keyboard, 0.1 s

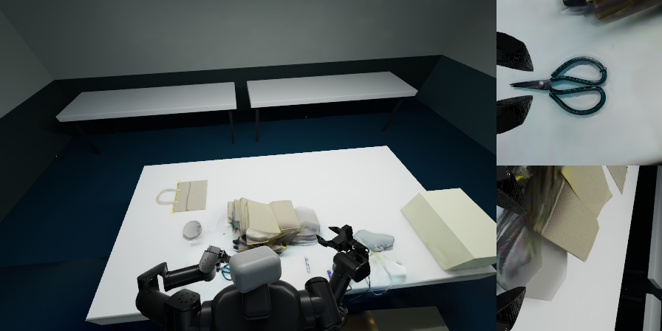R 405 1115 490, -40 56 72, 88 1 48, 92. L -214 1284 352, -5 100 2, -29 1 -96, 33. Camera 1349, -2 73 68, 100 3 0

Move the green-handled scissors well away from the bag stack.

L> f4 z3
